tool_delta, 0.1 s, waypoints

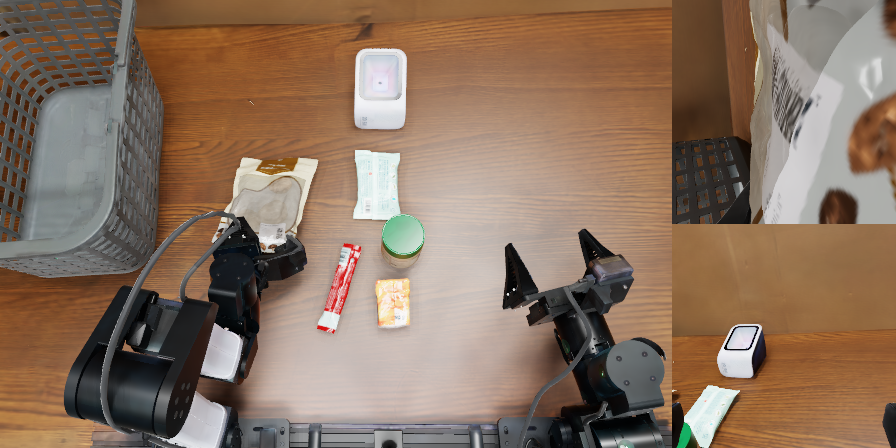R 235 712 218, -23 3 97, 96 16 22, 101. L -199 853 299, -12 42 90, 5 91 -42, 21. Camera 915, -5 94 33, 100 5 0

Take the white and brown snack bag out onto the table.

R500500500500500500500 L499498500499499500496
